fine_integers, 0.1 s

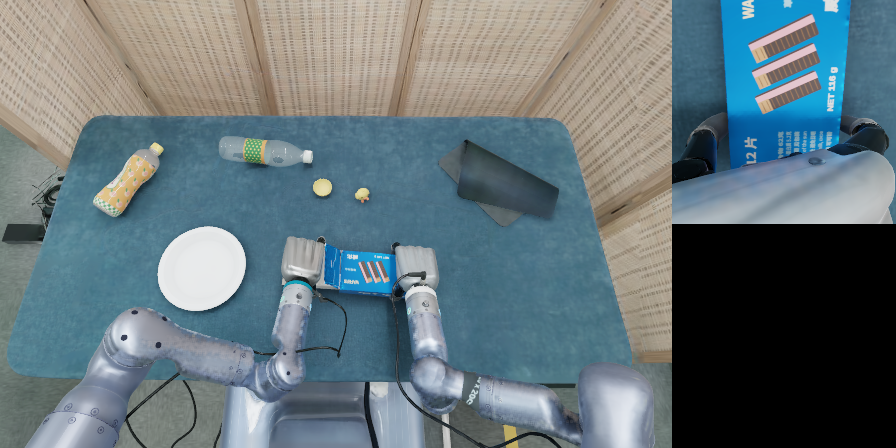R 403 -149 39, 0 24 -97, 100 -1 0, 88, tips 5 74 138, -2 150 142, -12 76 84, -30 80 77, -49 79 77. L 405 36 30, -1 -25 -97, 100 -2 0, 94, tips 7 67 136, 15 151 141, 24 86 75, 38 85 65, 53 88 52. Camera 197 -29 835, 37 2 -93, 6 -100 0
40272,-14867,3874,-21052,-20864,-2526,8842,508,7426,13800,-231,14959,14224,-1223,7649,8409,-2971,8022,7659,-4946,7916,7742,40454,3631,2969,21091,20705,-2679,9391,719,6666,13589,1465,15112,14120,2376,8599,7501,3848,8510,6472,5253,8757,5224

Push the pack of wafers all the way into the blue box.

40279,-14846,3881,-21054,-20859,-2528,7507,507,7378,13829,-233,14949,14226,-1223,7649,8409,-2971,8022,7659,-4946,7916,7742,40478,7554,2989,20981,20576,-3012,9983,718,6752,13548,1492,15031,14130,2376,8599,7501,3848,8510,6471,5254,8757,5225
